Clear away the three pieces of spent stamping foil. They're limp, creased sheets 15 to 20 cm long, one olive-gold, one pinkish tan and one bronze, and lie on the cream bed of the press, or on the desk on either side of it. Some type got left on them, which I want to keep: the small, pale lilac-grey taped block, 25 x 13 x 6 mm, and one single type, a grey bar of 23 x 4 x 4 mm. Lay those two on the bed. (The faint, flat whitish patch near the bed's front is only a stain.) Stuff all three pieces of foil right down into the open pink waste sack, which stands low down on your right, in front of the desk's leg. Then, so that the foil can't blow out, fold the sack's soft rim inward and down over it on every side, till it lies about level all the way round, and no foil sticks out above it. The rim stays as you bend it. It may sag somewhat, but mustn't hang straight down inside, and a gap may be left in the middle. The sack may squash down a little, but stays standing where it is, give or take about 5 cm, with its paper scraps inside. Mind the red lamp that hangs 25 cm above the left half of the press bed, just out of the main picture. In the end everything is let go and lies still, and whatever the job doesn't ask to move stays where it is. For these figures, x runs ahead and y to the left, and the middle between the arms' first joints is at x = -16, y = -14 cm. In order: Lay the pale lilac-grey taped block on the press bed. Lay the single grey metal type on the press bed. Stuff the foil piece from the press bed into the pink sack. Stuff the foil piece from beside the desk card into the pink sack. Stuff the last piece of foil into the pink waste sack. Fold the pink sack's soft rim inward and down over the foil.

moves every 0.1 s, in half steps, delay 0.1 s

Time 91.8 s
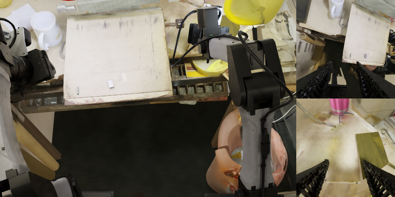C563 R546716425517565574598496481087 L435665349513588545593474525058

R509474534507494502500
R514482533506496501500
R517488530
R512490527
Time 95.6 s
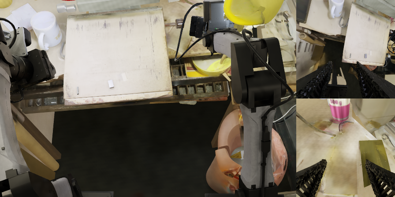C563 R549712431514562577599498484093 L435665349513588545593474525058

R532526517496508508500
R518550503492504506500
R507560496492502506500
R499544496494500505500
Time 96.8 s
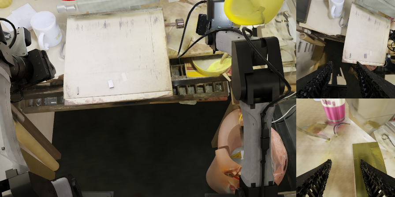C563 R551715435515562577598500481067 L435665349513588545593474525058

R459522482495496504487
R466524481494498502482
R471524480494500502488
R474522480494500502487
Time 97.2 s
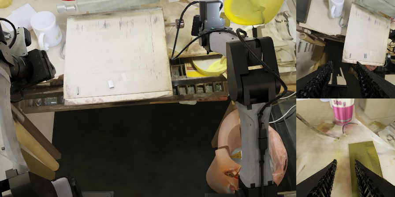C563 R545715434512561578599500485042 L435665349513588545593474525058

R476522481494500502492
R486522480493502501500
R493522482494502499500
R499508483494502499500
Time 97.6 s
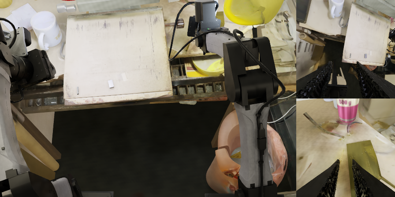C563 R542715434510561578599501486032 L435665349513588545593474525058

R499496483494504499500
R499482483494504499500
R499468483494504499500
R499470483494502499500
R499468486
R498464488
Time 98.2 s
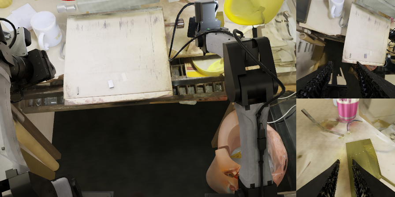C563 R542716433510563577599501486032 L435665349513588545593474525058

R498464488
R498462488
R498462488
R498468491
R498482494
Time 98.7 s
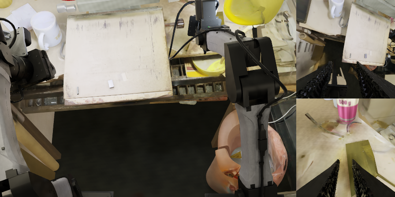C563 R542712433510563577599501486032 L435665349513588545593474525058

R499502493
R501514494
R502512496
R502510499
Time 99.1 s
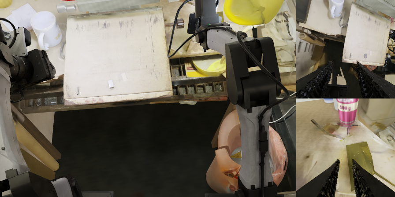C563 R541710432511563577599501485032 L435665349513588545593474525058

R500508500
R500508500
R500508500
R500508500
R500508500
R500508500
R500508500
R500508500
R500506500
R500506500
R500506500
R500506500
R500506500
R500506500
R517508502502500499524
R533508502502500496524
R531508503502500496513
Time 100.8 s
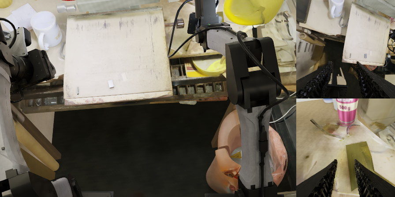C563 R541710432511563577599501485049 L435665349513588545593474525058

R535506505505498496525
R540502508506498495525
R540502508506498495513
R532498507507496496500
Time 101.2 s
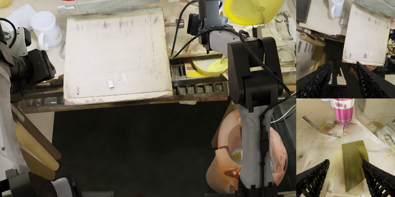C563 R545712432513563577599499484080 L435665349513588545593474525058

R523500509506496498514
R520502509504494499514
R520502512504494499507
R520506512504494499500
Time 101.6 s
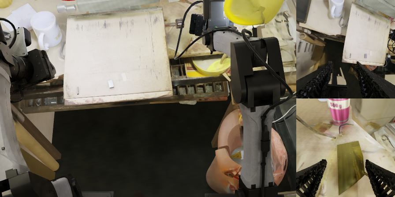C563 R549712432514562577599498484093 L435665349513588545593474525058

R519508510504494499500
R512508511504494499500
R508510509503494500500
R505512506503494500500
